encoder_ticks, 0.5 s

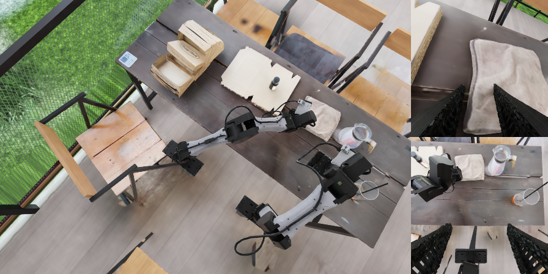R joints -14 77 100 -84 -6 -13, 276 -275 311, 48 0 -88, 0 -100 0, 94. L joints -38 150 121 -16 -24 -41, 558 -121 20, 76 -8 -64, 11 -96 25, 51. Camera -112 0 1217, 21 16 -96, 61 -79 0
1889,2924,3182,1089,1976,1903,94,1614,3757,3428,1871,1770,1579,51

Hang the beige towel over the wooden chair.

1889,2924,3182,1089,1976,1903,94,1615,3776,3396,1903,1769,1579,50
